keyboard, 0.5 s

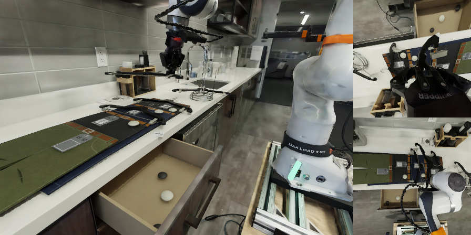R -23 104 765, -12 99 7, -65 -2 -76, 23. Camera 523, 1 37 93, 100 -3 0

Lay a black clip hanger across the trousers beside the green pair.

> a42 f28 s53 e2 x19
